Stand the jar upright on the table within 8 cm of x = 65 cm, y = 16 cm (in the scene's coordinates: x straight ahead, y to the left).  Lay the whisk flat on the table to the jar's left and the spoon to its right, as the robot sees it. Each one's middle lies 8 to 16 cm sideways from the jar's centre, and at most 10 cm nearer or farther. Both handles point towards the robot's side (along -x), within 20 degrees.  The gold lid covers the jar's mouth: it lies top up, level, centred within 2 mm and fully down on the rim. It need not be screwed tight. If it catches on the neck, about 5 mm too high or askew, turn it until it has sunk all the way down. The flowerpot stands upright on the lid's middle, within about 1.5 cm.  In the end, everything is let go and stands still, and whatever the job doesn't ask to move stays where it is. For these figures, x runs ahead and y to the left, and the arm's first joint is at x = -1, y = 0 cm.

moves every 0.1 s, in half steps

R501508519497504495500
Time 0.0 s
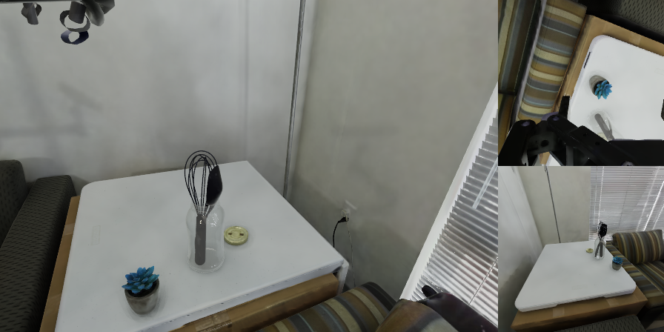C526 R447529292488596526433473569088e368430201

R502516536492508491500
R506528566486518477500
R507540591478526467500
R509550605478532452500
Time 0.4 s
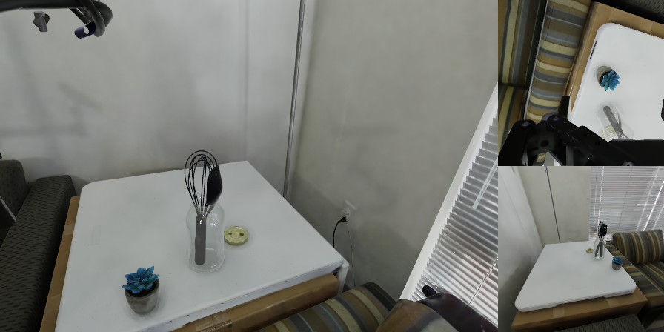C526 R448532301500598521437484576088e369428207

R513556608481538443500
R516560602490540435500
R520562597497542432500
R520564597505540431500
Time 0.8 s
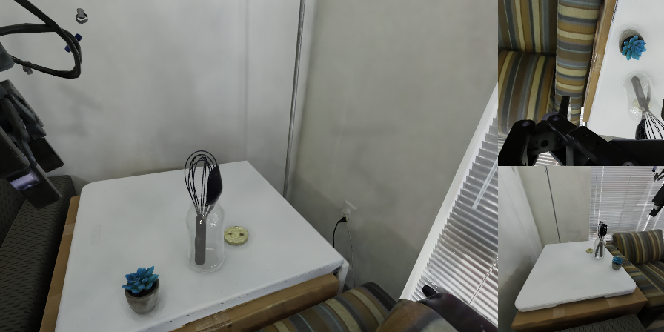C526 R449540316535593510451509587088e368425224

R521564602510540430500e524500655
R519564599513536433500e561504642
R519548601517530442500e582504619
R519552614522528438500e655510613
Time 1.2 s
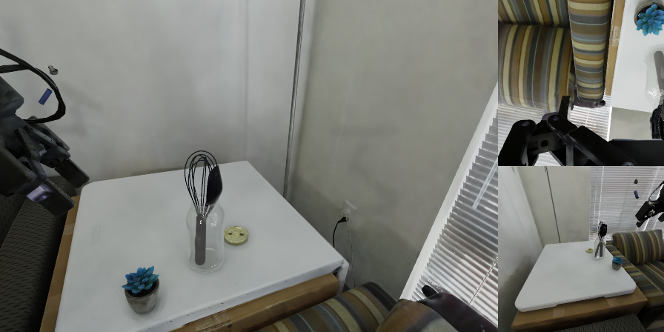C526 R450548323559581504467520592088e371425239

R520536606523524448500e658510589
R523540617526524447500e722532591
R521534608525518457500e709540585
R516546617525520457500e735576609
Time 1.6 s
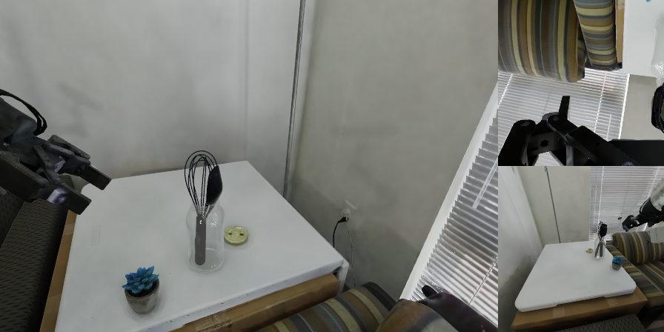C526 R452552333579561502481521596088e389428250

R515540600523516471500
R516558604522518467500
R517574609520522458500
R517586621521524448500
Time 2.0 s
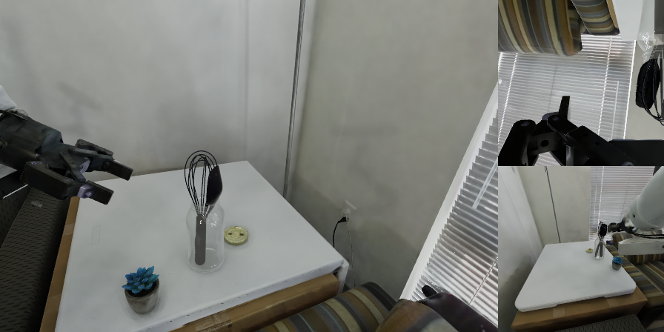C526 R454556346590543501493513599088e411440266

R514604631520526445500
R516608625517524449500
R522604619516524451500
R529580596512520460500
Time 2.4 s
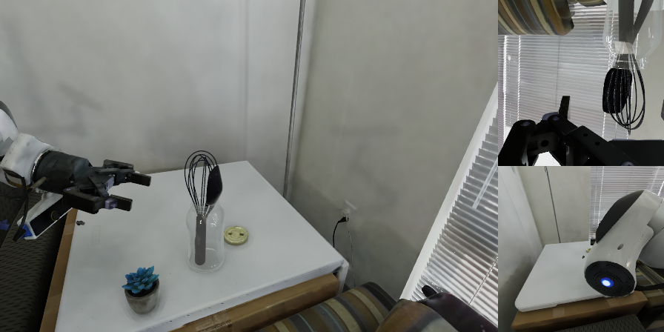C526 R454570362598519496504505600088e416466291

R532558576509518467500
R543530548508512479500
R552510529506508487500
R545494517505506491500
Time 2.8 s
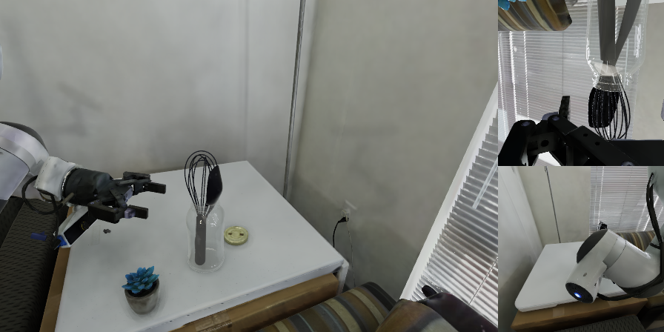C526 R459577368599511490509501600088e415481299

R530486511502504492500
R516488511
R507492510
R505494510
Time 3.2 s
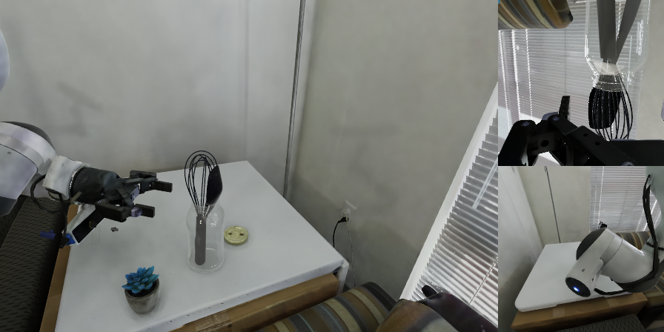C526 R462576369599510489511500599088e415482299

R505494510
R504494507
R503494505
R501496504
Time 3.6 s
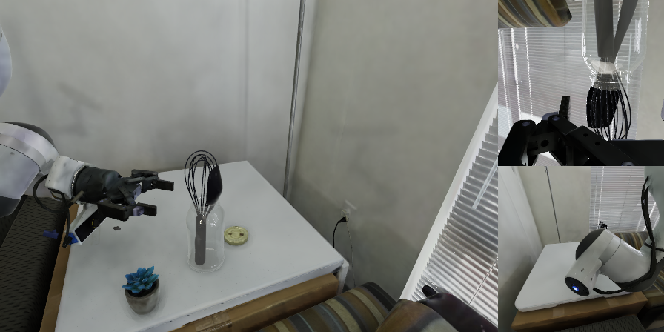C526 R462576369599509489511500599088e415482299

R499496502
hold
hold
hold
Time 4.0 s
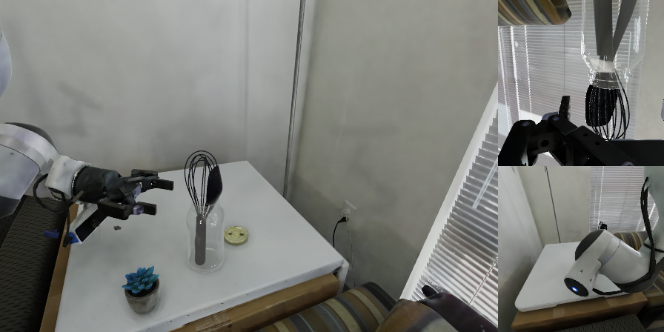C526 R462576370599508489511500599088e415483300

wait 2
R521502500
R541502501
R566506500
R585512500
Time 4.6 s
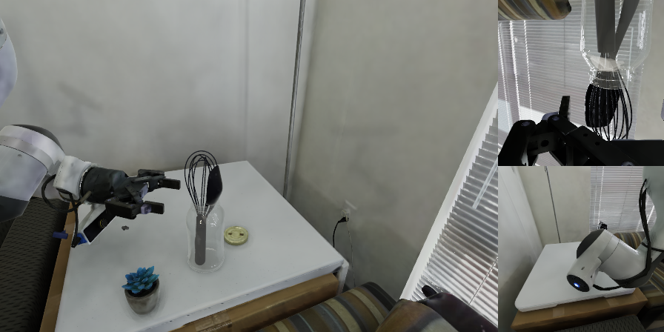C526 R467575370599505489511500599088e416483299

R592518497502498507500
R593520495502498509500
R578520495502498509500
R563518497500498506500
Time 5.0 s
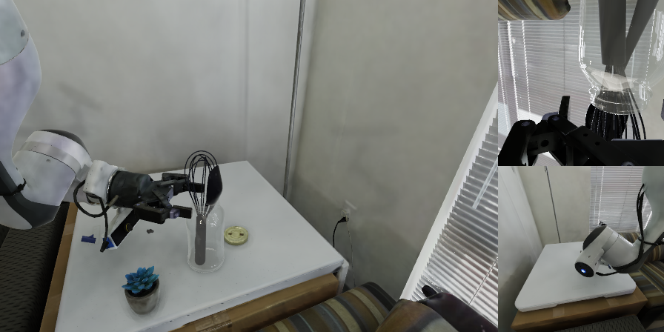C526 R481576368599505488512500599088e420483297

R537516502500498506500
R515514504502496507500
R505516505502496507460
R501514504502496507460
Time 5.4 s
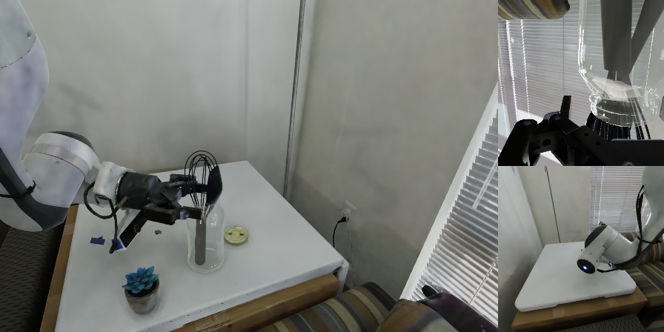C526 R484576368599505489511501599081e422483296

R503514505502498507460
R503514505502498507460
R501496502502498507460
R500478500501500504460
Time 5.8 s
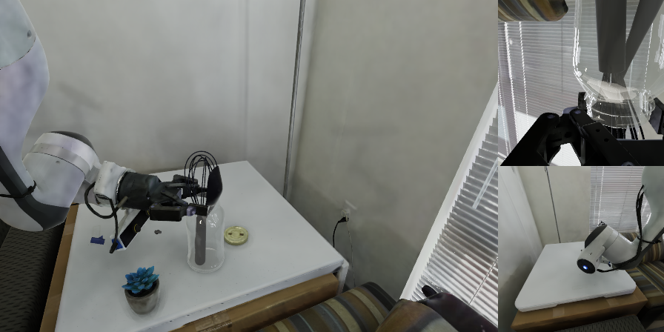C526 R484576369599506489511501599059e422483296

R475472507501498504460
R450466515501496504460
R404456529501488504490
R369446535499480502490
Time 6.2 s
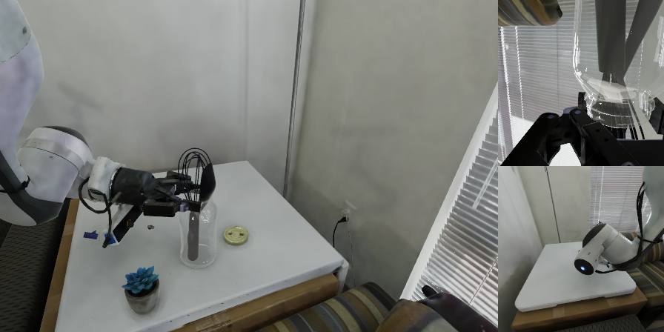C526 R478576373599510493507500600059e420482297

R347440539498464499490
R341436538499452496490
R346444531500456492490
R355454527504464493490
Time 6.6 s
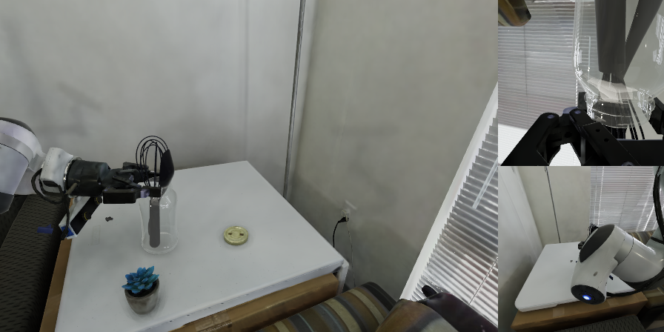C526 R454574381599512512487502599059e414477298

R385466517504476493490
R409472513506484493490
R449484504507492491490
R478496496507498491490
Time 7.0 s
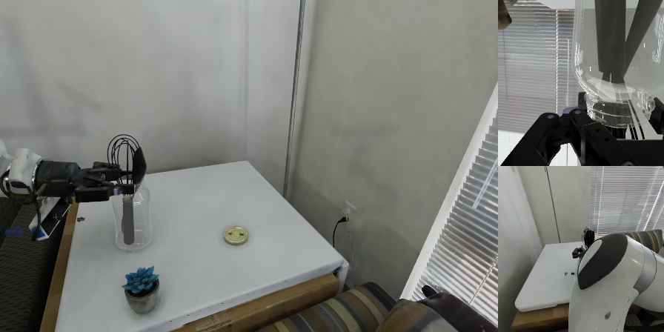C526 R439576384597513522478502597059e409476300

R496494491507502490490
R505490491507502491490
R505490491506502493490
R504490493506502493490
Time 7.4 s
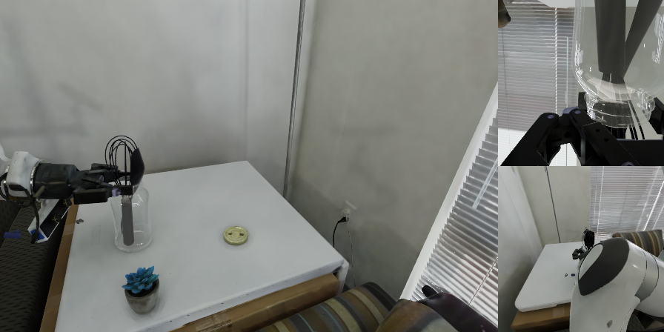C526 R439576384597511522477502597059e408477301

R504490493506502493490
R504490493506502493490
R502490494505502495490
R501490496
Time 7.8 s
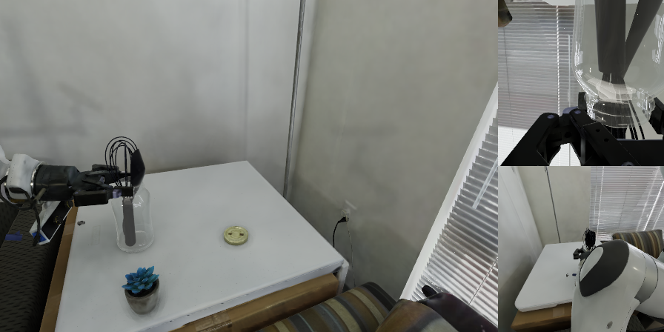C526 R440576383597510521478501598059e408478301

R498490499
R498490501
R498490501
R499490502
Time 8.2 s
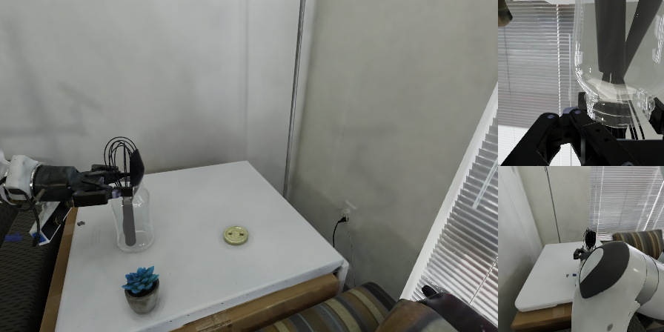C526 R440576383597509521478500598059e408478301

R499490502
R499492502
R499492502
R499494502
R501494502
R502494501
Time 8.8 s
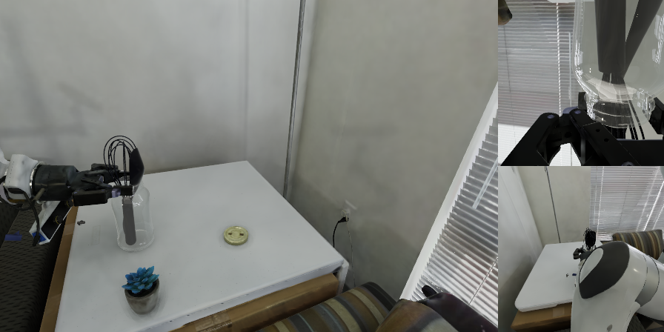C526 R439575383597508521479500598059e408478301

R500496500
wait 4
R499508498
R499514498
R499514498
R501514498
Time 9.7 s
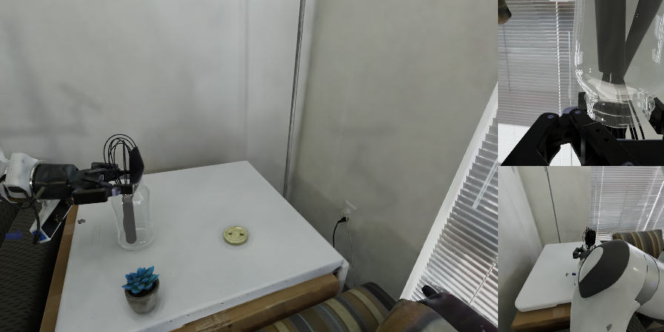C526 R439575383597508522478500598059e408478301

R501514498498500499529
R501514498498500499529
R501514498498500499529e516518501
R501518498498500501522e518520501
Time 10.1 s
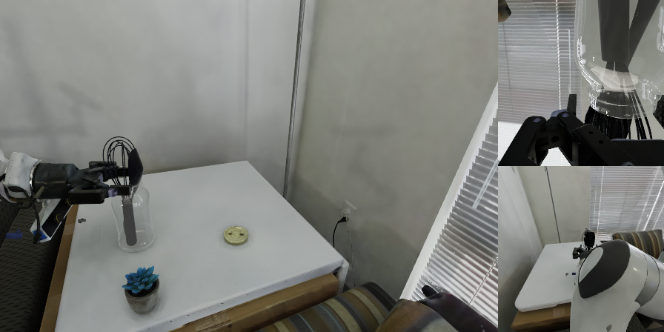C526 R440574383597507522478499598081e408478301

R471518492498500501512
R444520484
R399498483497506495500
R365476486498512487500
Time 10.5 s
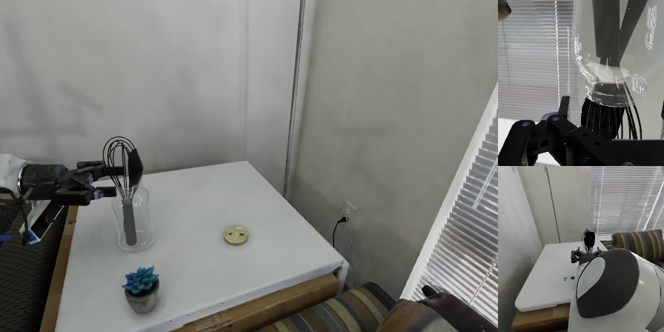C526 R432573383597504522478500598088e405480303

R386458492490528476500
R420452502484544468500
R484468506484544475500
R536490506486540484500
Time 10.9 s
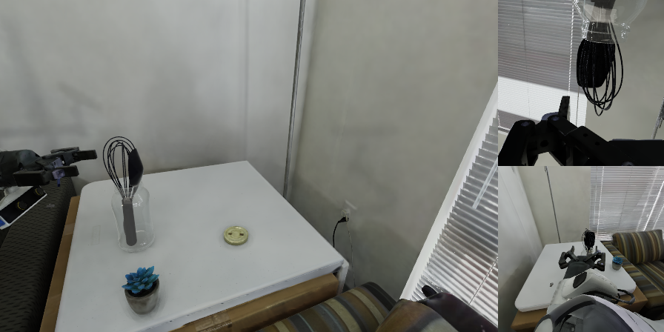C526 R418563383599490510491507599088e394485307

R551510498491528493500
R543518494494520498500
R521518492495514503500
R507518491497510503500
